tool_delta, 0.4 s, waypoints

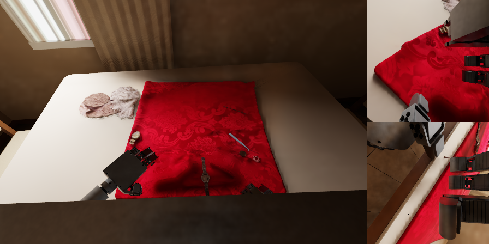R 258 714 152, -27 84 48, 12 52 -85, 22, tips -60 -75 130, -63 -102 126, -38 -118 124, -6 -90 63. L -178 625 235, -7 100 3, 21 -1 98, 85, tips -58 67 139, -76 160 130, -56 189 129, -11 105 32. Base. Camera 717, -1 78 62, 100 2 0

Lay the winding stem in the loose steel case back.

R501503504500501500498t500498499i501502498m501502498r500500500 L500500500500499500502t500501500i500499500m500500500 B500500500
